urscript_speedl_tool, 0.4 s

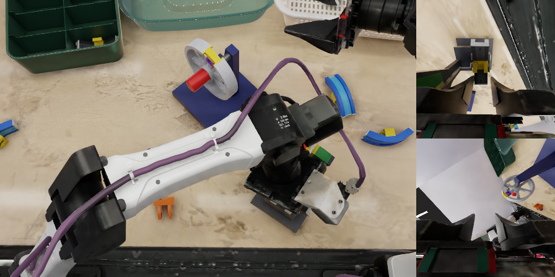R 123 531 387, -87 29 40, 8 88 -46, 54. L 111 750 178, 28 93 -23, -58 -2 -82, 42. Camera 848, -1 94 33, 100 1 0

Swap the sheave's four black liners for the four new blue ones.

speedl(in_tool([0.000, 0.000, 0.000, 0.00, 0.00, 0.00]), a=5) # right
rq_move(94) # right
speedl(in_tool([-0.032, -0.014, -0.087, 0.04, 0.03, 0.04]), a=5) # left
rq_move(131) # left
